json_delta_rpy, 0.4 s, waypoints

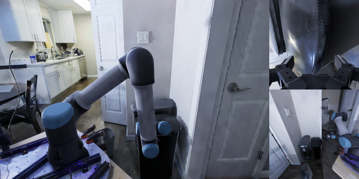R 568 -99 637, 49 58 -64, -43 -48 -76, 81. Camera -131 -569 1262, 69 65 -33, 68 -73 -2

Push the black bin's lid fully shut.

{"arm": {"position": {"x": -0.7, "y": -4.6, "z": 6.9}, "rotation": {"roll": -0.2, "pitch": -0.2, "yaw": 0.0}}}
